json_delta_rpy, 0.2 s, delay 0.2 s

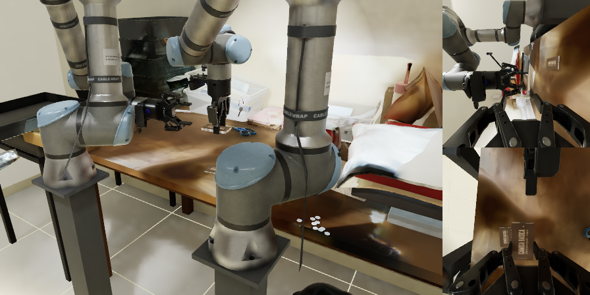R 359 -10 122, 0 -1 -100, 98 19 0, 49. L 353 109 153, 17 -98 0, -1 0 -100, 67. Camera -543 -601 520, 77 50 -40, 54 -84 0

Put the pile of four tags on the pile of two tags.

{"right": {"position": {"x": -6.3, "y": -9.8, "z": -8.2}, "rotation": {"roll": 0.0, "pitch": 0.0, "yaw": 0.3}, "grip": 0.45}}
